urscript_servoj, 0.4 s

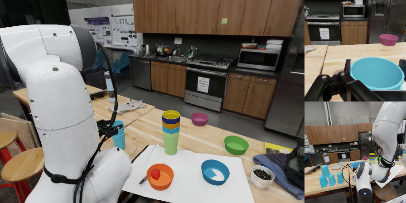R joints 75 3 -10 -155 -98 98 -22, 259 -388 169, -24 -97 -9, -97 24 0, 75. Camera -299 156 653, 47 -77 -43, -86 -51 -4
servoj([1.3109, 0.0507, -0.1680, -2.7057, -1.7088, 1.7160, -0.3870])
rq_move(38)

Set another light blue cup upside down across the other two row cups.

servoj([1.3148, -0.1671, -0.1633, -2.7692, -1.6944, 1.6998, -0.5339])
rq_move(140)
